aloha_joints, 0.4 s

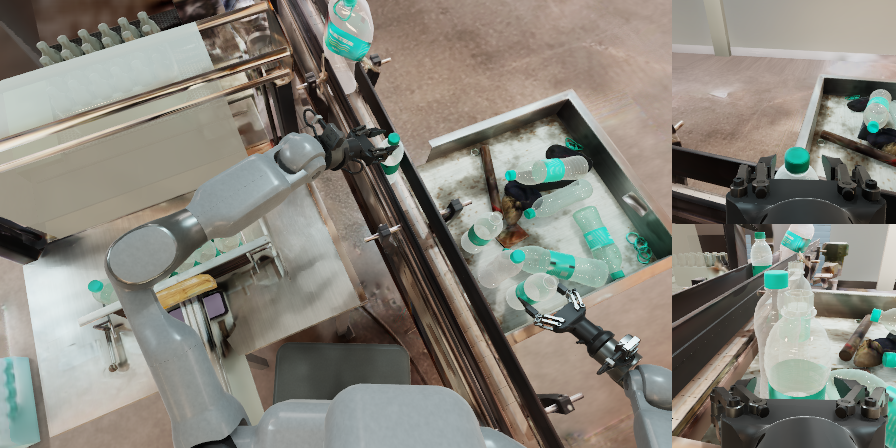R joints 13 -32 -75 102 73 15 -49, 352 -464 205, 75 54 -40, 58 -81 0, 88. L joints 127 66 -91 -77 -108 17 8, 684 -93 360, 52 -71 -48, -80 -60 0, 53. Camera 116 27 1228, 37 1 -93, 2 -100 0
[2.221, 1.155, -1.587, -1.346, -1.887, 0.299, 0.142, 0.60, 0.226, -0.566, -1.309, 1.777, 1.271, 0.265, -0.853, 0.99]

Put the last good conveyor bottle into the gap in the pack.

[2.269, 1.211, -1.586, -1.285, -1.886, 0.279, 0.131, 0.09, 0.223, -0.566, -1.307, 1.777, 1.271, 0.261, -0.854, 1.00]
